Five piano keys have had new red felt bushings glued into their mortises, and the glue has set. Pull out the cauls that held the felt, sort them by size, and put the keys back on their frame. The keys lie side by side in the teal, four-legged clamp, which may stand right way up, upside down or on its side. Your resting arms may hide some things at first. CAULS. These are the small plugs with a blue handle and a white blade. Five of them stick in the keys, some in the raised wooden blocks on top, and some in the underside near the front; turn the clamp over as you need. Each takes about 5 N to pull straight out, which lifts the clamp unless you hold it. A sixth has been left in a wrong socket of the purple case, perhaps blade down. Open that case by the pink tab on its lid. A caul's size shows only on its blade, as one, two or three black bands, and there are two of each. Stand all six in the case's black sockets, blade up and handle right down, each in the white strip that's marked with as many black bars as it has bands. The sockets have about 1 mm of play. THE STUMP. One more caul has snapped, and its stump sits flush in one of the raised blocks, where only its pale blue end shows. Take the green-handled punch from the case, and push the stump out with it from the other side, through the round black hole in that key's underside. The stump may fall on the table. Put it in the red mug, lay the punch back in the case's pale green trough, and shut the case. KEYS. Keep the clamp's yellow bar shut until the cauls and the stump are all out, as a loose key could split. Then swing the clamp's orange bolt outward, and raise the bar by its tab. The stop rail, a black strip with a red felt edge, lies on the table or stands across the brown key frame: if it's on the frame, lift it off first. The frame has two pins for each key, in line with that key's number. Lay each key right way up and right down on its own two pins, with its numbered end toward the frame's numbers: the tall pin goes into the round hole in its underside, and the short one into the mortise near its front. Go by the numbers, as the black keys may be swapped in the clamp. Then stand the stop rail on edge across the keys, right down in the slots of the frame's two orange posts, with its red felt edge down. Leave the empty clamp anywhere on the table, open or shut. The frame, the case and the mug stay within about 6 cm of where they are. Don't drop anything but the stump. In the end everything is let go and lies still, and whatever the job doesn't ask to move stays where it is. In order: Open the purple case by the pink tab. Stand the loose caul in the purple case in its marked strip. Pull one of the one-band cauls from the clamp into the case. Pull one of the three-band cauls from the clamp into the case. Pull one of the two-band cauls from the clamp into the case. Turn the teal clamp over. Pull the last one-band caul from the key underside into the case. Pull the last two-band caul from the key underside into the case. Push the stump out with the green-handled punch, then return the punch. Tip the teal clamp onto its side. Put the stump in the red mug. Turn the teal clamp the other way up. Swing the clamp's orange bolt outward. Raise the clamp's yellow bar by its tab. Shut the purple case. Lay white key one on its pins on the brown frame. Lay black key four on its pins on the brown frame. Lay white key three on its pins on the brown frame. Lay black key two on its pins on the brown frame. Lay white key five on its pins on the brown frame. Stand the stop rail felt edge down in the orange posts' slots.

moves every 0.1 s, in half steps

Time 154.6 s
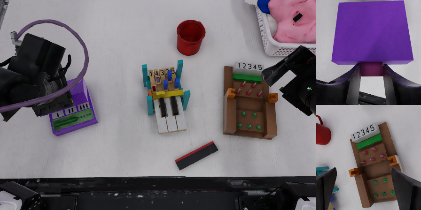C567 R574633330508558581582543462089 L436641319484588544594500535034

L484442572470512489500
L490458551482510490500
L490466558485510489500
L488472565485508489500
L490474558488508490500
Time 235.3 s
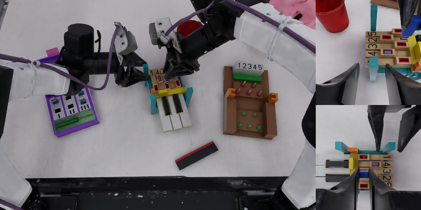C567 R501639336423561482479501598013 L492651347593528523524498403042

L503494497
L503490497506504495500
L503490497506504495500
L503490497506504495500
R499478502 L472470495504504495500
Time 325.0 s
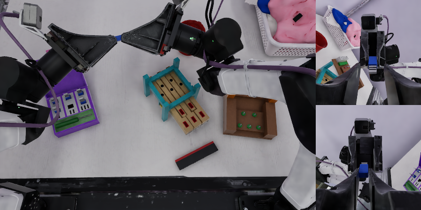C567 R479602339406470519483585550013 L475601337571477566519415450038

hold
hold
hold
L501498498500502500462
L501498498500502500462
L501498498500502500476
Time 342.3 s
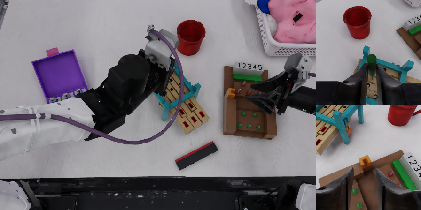C567 R559645328417525549551501586033 L508634340556528578581499442012

L508484515523504488490
L504470514519502487490
L501472511516502490490
L499470510513502492490
L499470510513502492490
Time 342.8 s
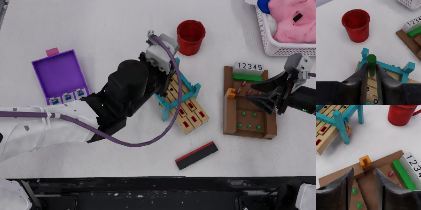C567 R559645328417525549551501586033 L509635341558524578580500440012

L499470510513500492490
L499470510511500491490
L501472509509500492490
L503478505506500494490
L502486501
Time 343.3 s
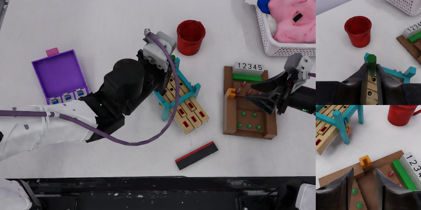C567 R559645328417525549551501586033 L508632342558519579580500440012

L503490499
L501496498
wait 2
L501504496
L502510494503498499490
L502516494
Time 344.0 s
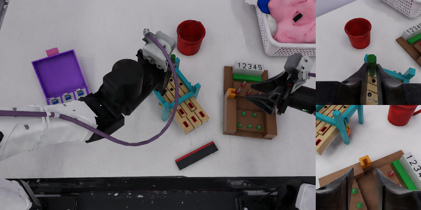C567 R559645328417525549551501586033 L508632342559517579580500440012

L502516494
L503514499
L503510499
L503510499
L503512499
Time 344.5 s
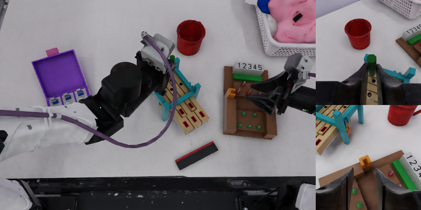C567 R559645328417525549551501586033 L508632342559515579580499440012

L503512499
L503512497
L503508497
L503504497
hold
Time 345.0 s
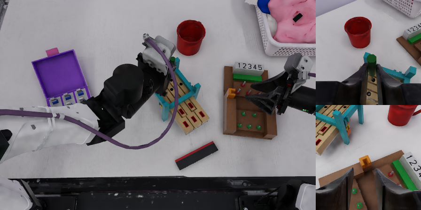C567 R559645328417525549551501586033 L509633342558516580581500441012

hold
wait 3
L499500497501502496490
L497500495502502492490
L497500495500502492490
L500498500500502494490
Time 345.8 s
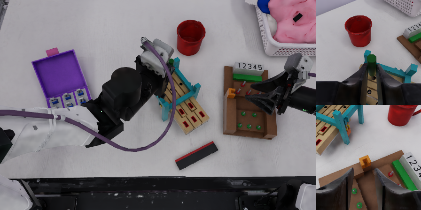C567 R559645328417525549551501586033 L508634341558515580581500441012

L504492501
L502494501
L502496501
L502496501
hold
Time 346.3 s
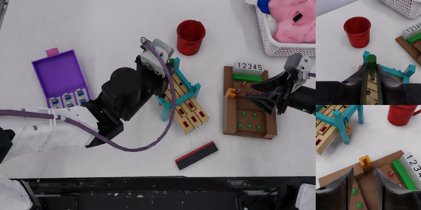C567 R559645328417525549551501586033 L508634341559514579580499440012

hold
hold
hold
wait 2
L499504504
L499508504499498502490
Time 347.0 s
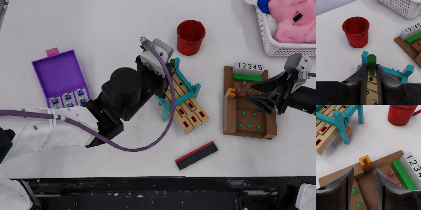C567 R559645328417525549551501586033 L509634341560514579580498440012

L501514504
L501518504
L501518504
L499518504
L499518502
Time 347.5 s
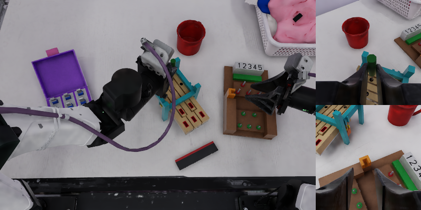C567 R559645328417525549551501586033 L509635341560513579580497440012

L497518501496498505490
L497518501496498505490
L497518501496498505490
L497518501496498505490
L497518501496498505490
L498516499496498505490
L498516499496500505490
L496516499496500505490
L496516501496500505490
L498516499496500505490
L498516499496500505490
L498516499496500505490
L498514499496500505490
L498514499496500505490
L499514497496500505490
L498514499496500505490
L498512499
L498512499
L499510497
L499510497
L498510499
L499510497
L499510497
L499510497
L499510497
L499510497
L499510497
L499510497
L499514497
L499522497
L499526497
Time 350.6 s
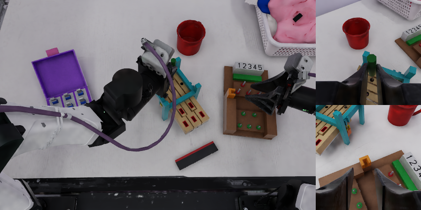C567 R559645328417525549551501586033 L509635342559512580581497441012

L499532497
L497534495
L499504496504500495490
L501474498510500487490
L501476498510500487490
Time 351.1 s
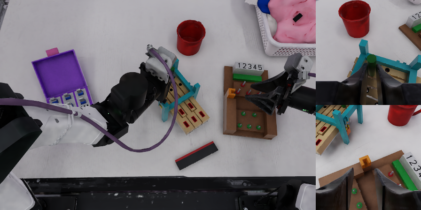C567 R559645328417525549551501586033 L509645342558521579581499441012

L500476500510500488490
L501476498510502488490
L499476497509502490490
L499476496509502490490
L499476496507502490490
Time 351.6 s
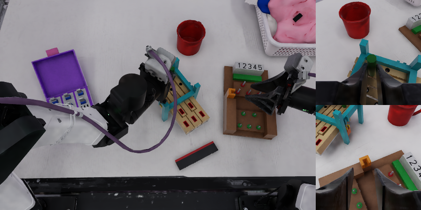C567 R559645328417525549551501586033 L509645342558519579581499441012

L501476498507502490490
L503476499507502492490
L504478499506502494490
L504478501506500494490
L504478501504500493490
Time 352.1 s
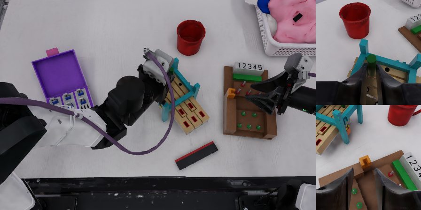C567 R559645328417525549551501586033 L508645341558518579581499441012

L504478501504500495490
L506478502504500495490
L505480504504500495490
L503480503504500495490
L503480503504500495490
L505480504504500495490
L505480504504500495490
L503480503504500495490
L503482503
L503482503
L503486503
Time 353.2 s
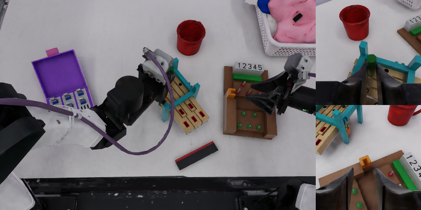C567 R559645328417525549551501586033 L509643341559516579580498441012

L503490503
L501492503
L501492503
L501492504
L501494503
L501494503
L501494503
L501494503
L501494503
L501494503
L501494503
L501494503
L501494503
L501488503
L499484502
L500480500503500499490
L498482499
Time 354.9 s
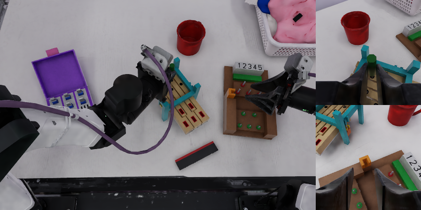C567 R559645328417525549551501586033 L509639341559513580581497441012

L497488497
L497494497499500502490
L496496499496500505490
L498498499495500509490
L498496499493500510490
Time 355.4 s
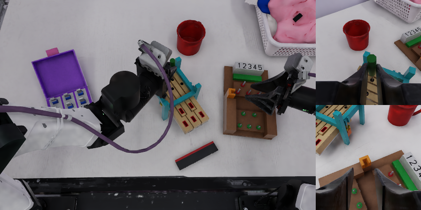C567 R559645328417525549551501586033 L509633342559509580581496441012

L497498497493500510490
L493510496491500514490
L492520493489500515490
L491520495488500517490
L491514495489500515490
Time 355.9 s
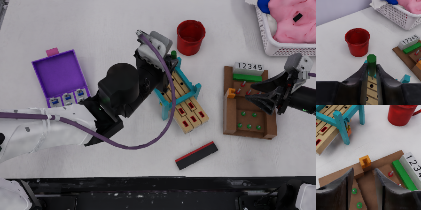C567 R559645328417525549551501586033 L509627342559508580581496441012

L491498495489500515490
L490486493489500515490
L490474493489500515490
L488466492489500515490
L463502484473482506490
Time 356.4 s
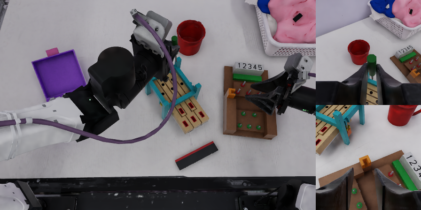C567 R559645328417525549551501586033 L508611342559505580581495441012

L440540477453466496490
L406578466431444480490
L386598456415430469490
L372610447407420463490
L363622443401416461490
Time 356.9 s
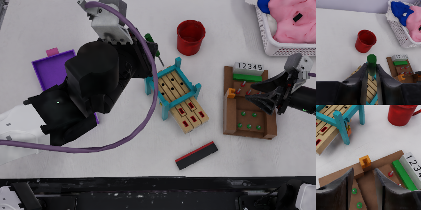C567 R559645328417525549551501586033 L493608337536520591587457476012

L360628439397412461490
L358622439397412461490
L352610437397408460490
L343608432397406460490
L345608420395408459490
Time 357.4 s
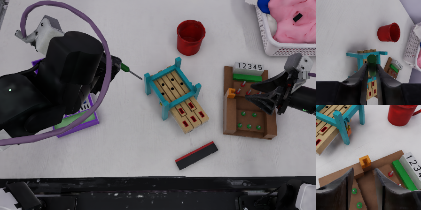C567 R559645328417525549551501586033 L471616332507558581559432543012

L352606410392414456490
L361600402392416451490
L369592396392418450490
L381586390391422445490
L393580385393424441490
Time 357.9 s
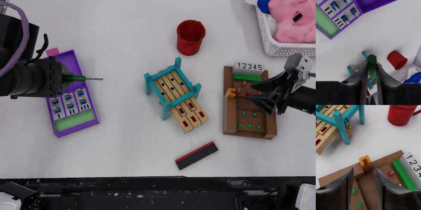C567 R559645328417525549551501586033 L442625325499589546497454589012

L417588390402436446490
L444600397411450449490
L482614411428474463490
L502628419442488471490
L517636426453500481490
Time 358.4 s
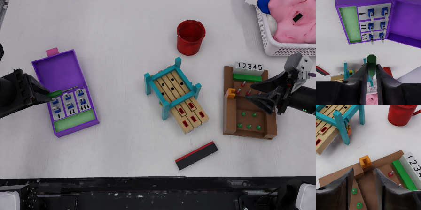C567 R559645328417525549551501586033 L430638317512597520463486592012

L516632442464502487490
L510622453469502490490
L509614457473502494490
L507588456473502494490
L507564452472502495490
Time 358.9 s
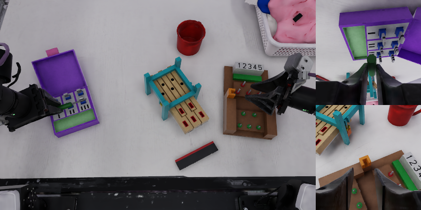C567 R559645328417525549551501586033 L431652317514597518463489592012

L507546450472502495490
L507544444470502495490
L507546437468502494490
L508546435466502496490
L506542439468502494490
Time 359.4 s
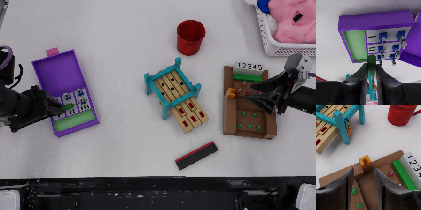C567 R559645328417525549551501586033 L431655316515598515463492592012

L507528452476502497490
L505512464484502497490
L503504476490504499490
L502500486494502500490
L500498494
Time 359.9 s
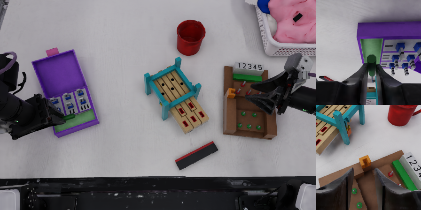C567 R559645328417525549551501586033 L432657310516598506463501593012

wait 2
L500498506
L500498506
L500498506
L500498506
L498498506
L498498506
L498498506
L498512506
L498522506
L498530506
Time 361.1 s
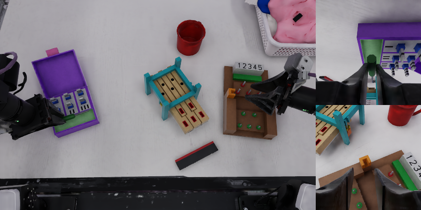C567 R559645328417525549551501586033 L432658311516598506463501593012

L497534501
L499530497
L499528497
L499528497
L499530496
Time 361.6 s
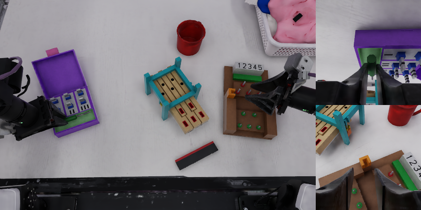C567 R559645328417525549551501586033 L432662311516598506463500593012

L499530496
L499522496
L499516496
L500512494
L500512492
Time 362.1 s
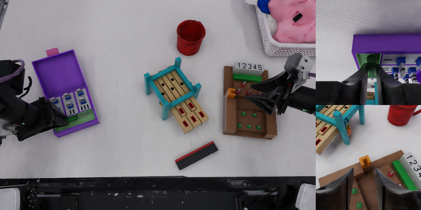C567 R559645328417525549551501586033 L432664312516598507463500593012

L500512492
L500508492
L499504497
hold
hold
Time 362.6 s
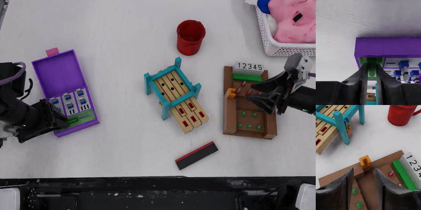C567 R559645328417525549551501586033 L432665311516598506463500593012

hold
hold
L501500498500502500514
L501500498500502500509
L501500498500502500508
hold
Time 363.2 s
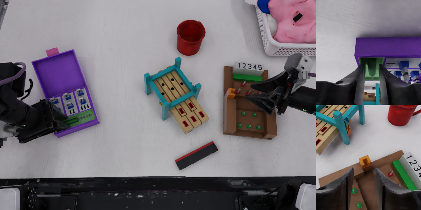C567 R559645328417525549551501586033 L432665311516598506463501593021

hold
hold
hold
L500484500
L500470500
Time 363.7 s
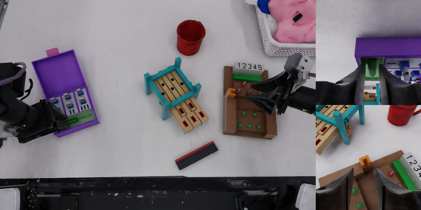C567 R559645328417525549551501586033 L432665311516598506464500593021

L500438500
L499404504
L501376504
L499368502
L518378495515514507515
